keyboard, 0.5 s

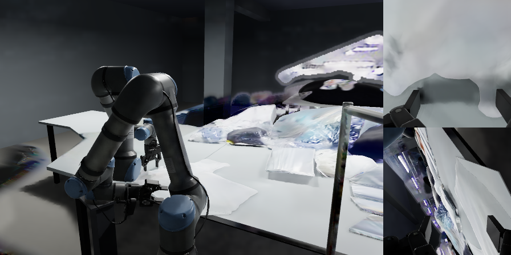R -117 572 1084, 94 20 28, -28 92 28, 67. L -253 672 1601, 0 100 -1, -68 0 -73, 88. Camera 674, 0 24 97, 100 0 0

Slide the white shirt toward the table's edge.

R> a57 f77 s1 k10 q14 l15 x5 L> d10 s11
